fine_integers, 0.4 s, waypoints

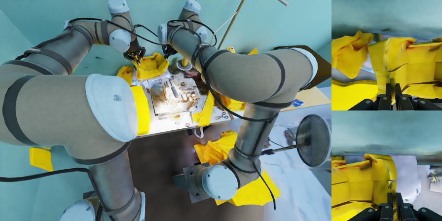R 757 -209 222, 18 26 -95, 6 -97 -25, 9. L 722 -16 225, 19 -18 -96, 10 -97 21, 9. Camera 69 4 740, 46 -19 -86, -22 -97 10
75700,-20881,22249,-28675,-471,-2705,878,72218,-1645,22525,29263,1816,2698,904

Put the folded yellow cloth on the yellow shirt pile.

69785,-9040,23501,-28325,-3245,-2491,36,62895,8497,23751,29133,4648,3007,0
